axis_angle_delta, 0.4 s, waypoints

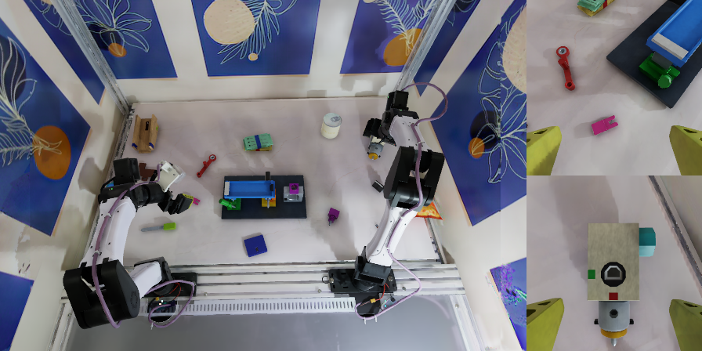R 483 -449 96, 43 -21 -88, -42 -91 1, 81. L 261 248 143, 47 -55 -69, -75 -66 1, 85. Camera -169 -15 949, 51 1 -86, -2 -100 -2

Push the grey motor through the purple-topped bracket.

right position: 0.8 -0.2 0.0; rotation: -0.47 -0.88 0.03 1.7; gripper: 8.1
left position: -0.1 0.0 0.0; rotation: 0.77 0.55 -0.31 0.3; gripper: 8.5
